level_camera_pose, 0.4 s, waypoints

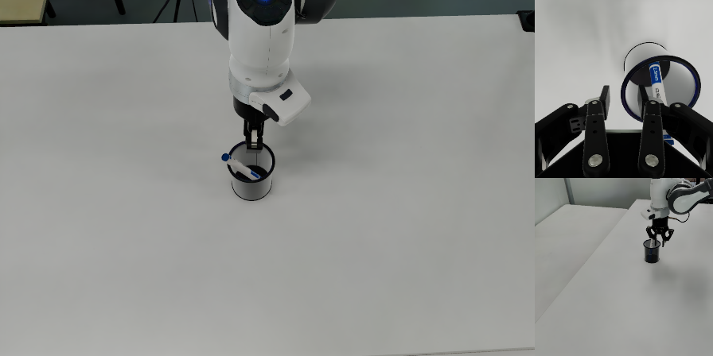R -16 744 436, -6 100 0, 1 0 -100, 36. Camera 852, 2 90 43, 100 -2 0
R496686359494600500501500400036

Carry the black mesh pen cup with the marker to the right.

R496691359493600500501500400000
